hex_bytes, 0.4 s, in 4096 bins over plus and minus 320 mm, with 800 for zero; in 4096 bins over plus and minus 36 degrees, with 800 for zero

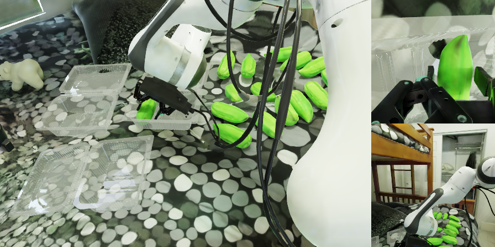R -185 687 823, -52 85 9, -83 -53 18, 57. Camera 724, -7 67 74, 100 10 0

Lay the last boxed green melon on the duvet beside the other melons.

8018007FE8008008005B0
